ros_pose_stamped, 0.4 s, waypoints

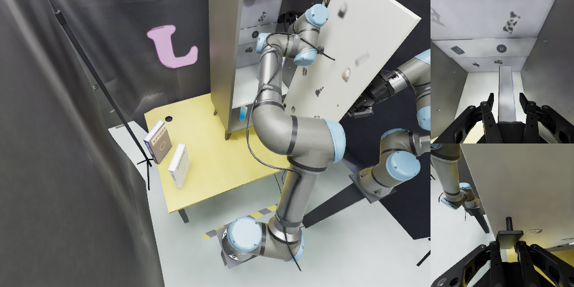R 258 -165 522, 13 69 -71, 98 -18 0, 31. L 693 -92 562, 63 -2 -78, -4 -100 -1, 62. Camera -84 528 1173, 50 -20 -84, -36 -93 0
right_pose: {position: {x: 0.2583, y: -0.1648, z: 0.5222}, orientation: {x: -0.711, y: -0.593, z: -0.292, w: 0.240}}
right_gripper: {position: 0.0313}
left_pose: {position: {x: 0.6932, y: -0.0924, z: 0.5623}, orientation: {x: 0.943, y: -0.019, z: 0.332, w: 0.003}}
left_gripper: {position: 0.0621}

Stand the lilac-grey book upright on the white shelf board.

right_pose: {position: {x: 0.2583, y: -0.1647, z: 0.5222}, orientation: {x: -0.711, y: -0.593, z: -0.292, w: 0.240}}
right_gripper: {position: 0.0003}
left_pose: {position: {x: 0.6387, y: -0.0688, z: 0.6242}, orientation: {x: 0.941, y: -0.025, z: 0.336, w: 0.008}}
left_gripper: {position: 0.0622}
